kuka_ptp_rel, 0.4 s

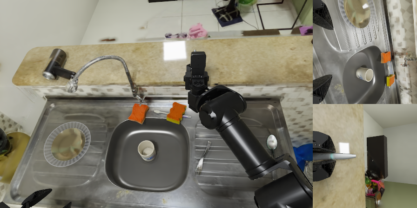R joints -63 -1 42 -58 -52 31 -40, 790 -25 332, 92 0 -38, 0 -100 -1, 15. L joints 34 8 60 -140 2 45 -76, 266 445 238, 75 -31 -59, -38 -93 1, 92. Camera 176 1 979, 54 16 -83, 9 -99 -13

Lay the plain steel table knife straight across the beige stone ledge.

R: PTP_REL {A1 -0.11, A2 -0.26, A3 0.61, A4 -0.04, A5 -0.68, A6 -0.52, A7 -0.14}
R: GRIP(29.6)
